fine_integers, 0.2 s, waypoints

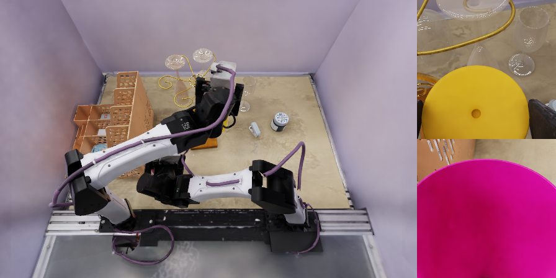R 194 180 126, 89 26 -37, 15 -94 -31, 79. L 329 -28 347, 96 -17 -22, -18 -98 -2, 76. Camera -112 11 859, 48 -1 -88, 0 -100 0
19393,18004,12613,-23432,608,-15181,7916,32917,-2806,34718,23689,-2347,18920,7566

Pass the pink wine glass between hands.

18036,18088,14263,-23225,1442,-13482,6588,32717,-2203,34664,23650,-2347,19066,5938
